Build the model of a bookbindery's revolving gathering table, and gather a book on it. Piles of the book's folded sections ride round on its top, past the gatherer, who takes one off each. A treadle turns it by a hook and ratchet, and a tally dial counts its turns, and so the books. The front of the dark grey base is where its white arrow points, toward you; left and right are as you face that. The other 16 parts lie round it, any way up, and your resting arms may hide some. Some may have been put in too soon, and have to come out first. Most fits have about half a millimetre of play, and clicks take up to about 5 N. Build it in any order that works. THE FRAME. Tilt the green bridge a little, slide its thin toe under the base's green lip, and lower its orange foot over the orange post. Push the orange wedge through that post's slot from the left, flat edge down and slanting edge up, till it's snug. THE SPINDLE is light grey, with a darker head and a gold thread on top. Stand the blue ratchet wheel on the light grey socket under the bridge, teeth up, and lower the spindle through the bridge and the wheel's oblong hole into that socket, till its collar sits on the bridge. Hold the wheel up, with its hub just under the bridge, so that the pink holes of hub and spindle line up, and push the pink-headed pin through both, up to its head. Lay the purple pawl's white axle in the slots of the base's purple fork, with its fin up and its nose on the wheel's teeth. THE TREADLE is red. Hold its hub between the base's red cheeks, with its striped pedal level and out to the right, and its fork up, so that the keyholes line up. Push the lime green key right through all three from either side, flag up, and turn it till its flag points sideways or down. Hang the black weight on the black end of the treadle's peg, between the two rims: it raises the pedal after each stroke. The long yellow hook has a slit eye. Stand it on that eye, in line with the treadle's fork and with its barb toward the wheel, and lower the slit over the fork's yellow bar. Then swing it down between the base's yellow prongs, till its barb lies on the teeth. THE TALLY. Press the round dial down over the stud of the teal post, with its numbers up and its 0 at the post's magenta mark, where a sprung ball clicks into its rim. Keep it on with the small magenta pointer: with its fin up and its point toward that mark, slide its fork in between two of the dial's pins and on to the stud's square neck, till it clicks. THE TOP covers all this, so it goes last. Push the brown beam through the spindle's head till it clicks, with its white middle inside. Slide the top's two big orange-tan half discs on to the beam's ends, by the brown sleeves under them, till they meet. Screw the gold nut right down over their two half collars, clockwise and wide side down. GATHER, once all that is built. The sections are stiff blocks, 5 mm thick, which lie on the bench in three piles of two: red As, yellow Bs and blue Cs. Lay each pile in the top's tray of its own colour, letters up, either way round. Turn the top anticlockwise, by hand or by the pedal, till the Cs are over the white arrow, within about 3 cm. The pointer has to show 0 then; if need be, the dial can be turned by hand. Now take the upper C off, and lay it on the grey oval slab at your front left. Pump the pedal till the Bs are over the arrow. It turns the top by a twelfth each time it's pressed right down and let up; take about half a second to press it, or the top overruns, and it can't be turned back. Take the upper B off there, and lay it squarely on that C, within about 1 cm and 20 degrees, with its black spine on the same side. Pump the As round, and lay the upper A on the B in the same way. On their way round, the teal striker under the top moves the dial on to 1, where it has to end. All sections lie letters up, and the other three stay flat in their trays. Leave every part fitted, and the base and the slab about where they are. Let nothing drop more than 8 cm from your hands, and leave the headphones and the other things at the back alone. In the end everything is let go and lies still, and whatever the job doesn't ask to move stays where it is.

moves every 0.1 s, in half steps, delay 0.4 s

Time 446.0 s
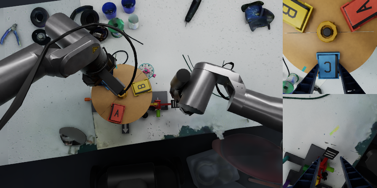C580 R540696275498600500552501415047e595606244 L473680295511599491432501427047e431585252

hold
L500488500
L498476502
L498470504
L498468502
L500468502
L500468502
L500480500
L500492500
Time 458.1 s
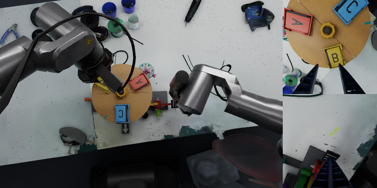C580 R540700275498600500552501415000e594608244 L472671295511599491432501427047e429580252

L553492428502560500500e510474499
L555492412500568500500e512470499
L545494403500570502500e514470499
L531496406500562502500e512472497
L520496421498550502500e510478497
L508498452498532502500e506486498
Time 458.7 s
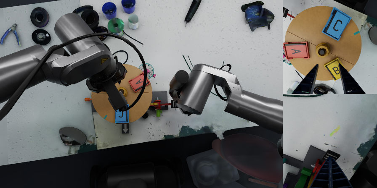C580 R540700275498600500552501415000e594608244 L481670284508599488411501454047e431577252

L501500480500514500500e502494500
L500502496
hold
hold
hold
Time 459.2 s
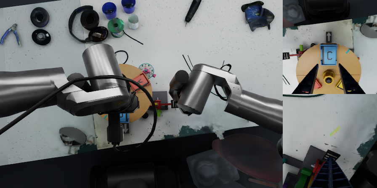C580 R540700275498600500552501415000e594608244 L487669265501599484400500496047e433571251

L498510500
L498516498
L498518496
L500518494
L500516494
L498510496
L498508496
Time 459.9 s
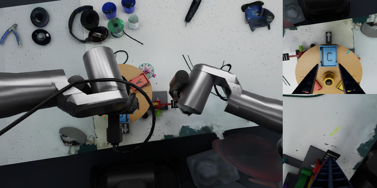C580 R540700275498600500552501415000e594608244 L487670265501599485400500497047e433572251

L500510496
L500512496
L500512496
L500510498e496516502
L500510498e496518502
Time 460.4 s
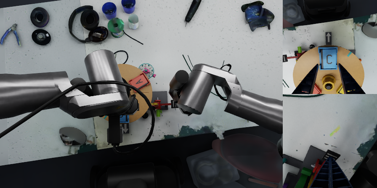C580 R540700275498600500552501415000e594608244 L487673265501599485400500497047e433573252

L500510496498498500500
L500506498
L500506498
L500508496
L500510496
